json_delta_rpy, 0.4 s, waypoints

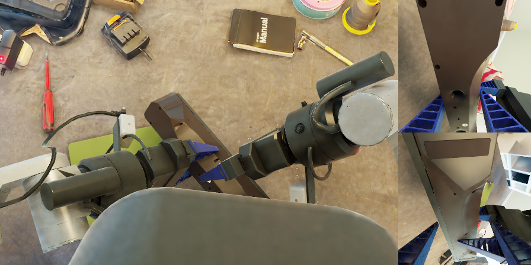R 291 -23 111, -24 64 -73, -53 54 65, 92. L 311 5 95, 46 -66 -59, 43 -42 80, 52. Camera 113 -5 902, 29 3 -96, 11 -99 0

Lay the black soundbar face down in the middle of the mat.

{"right": {"position": {"x": 10.8, "y": -32.4, "z": 38.2}, "rotation": {"roll": -0.6, "pitch": 0.1, "yaw": 0.6}, "grip": 0.90}, "left": {"position": {"x": -8.1, "y": 26.5, "z": -8.0}, "rotation": {"roll": 4.5, "pitch": 2.9, "yaw": -2.3}, "grip": 0.11}}
